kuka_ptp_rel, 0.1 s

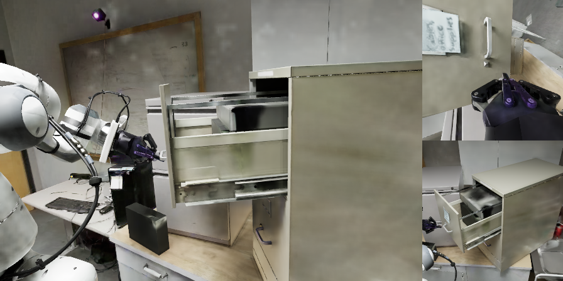R joints 23 -17 15 -127 -59 90 18, 461 72 495, 40 -81 -43, -26 35 -90, 0. Camera -168 -555 750, 81 54 -23, 54 -84 -6

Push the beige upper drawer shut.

PTP_REL {A1 -0.29, A2 0.05, A3 -0.47, A4 -0.04, A5 -0.37, A6 0.68, A7 -0.10}
